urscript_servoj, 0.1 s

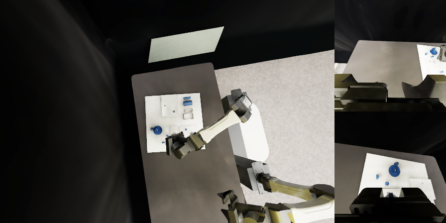R joints 24 127 108 -42 32 16, 493 -122 80, 59 -32 -74, -12 -94 31, 9. L joints -1 71 71 -42 0 -1, 332 244 223, 74 -2 -67, -1 -100 2, 73. Camera 520 -124 1058, -2 -16 -99, -98 20 -1
servoj([0.4102, 2.2150, 1.8871, -0.7306, 0.5565, 0.2748]) # right
rq_move(223) # right
servoj([-0.0125, 1.2437, 1.2479, -0.7365, 0.0068, -0.0182]) # left
rq_move(4) # left

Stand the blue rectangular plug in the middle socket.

servoj([0.4122, 2.2719, 1.9040, -0.7623, 0.5736, 0.3024]) # right
rq_move(255) # right
